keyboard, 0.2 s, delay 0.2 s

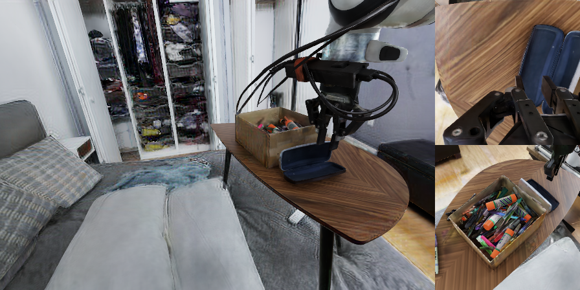R 243 200 451, -2 100 2, -49 -3 87, 28. Camera 315, -2 40 92, 100 4 0

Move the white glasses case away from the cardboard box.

> d1 f3 e3 x1
